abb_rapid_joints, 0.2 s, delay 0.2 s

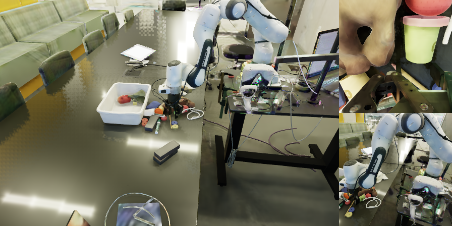R joints 25 51 5 -107 -10 158 -17, 525 309 17, 1 1 -100, -81 59 0, 51. Camera 386 1437 833, 12 -81 -58, -99 -14 0
MoveAbsJ [24.7,50.9,4.9,-106.7,-9.6,158.0,-17.4], vmax, fine, tool0;
g_MoveTo 51.3;

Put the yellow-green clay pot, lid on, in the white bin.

MoveAbsJ [23.9,48.6,4.7,-110.8,-10.1,159.2,-18.5], vmax, fine, tool0;
g_MoveTo 51.7;
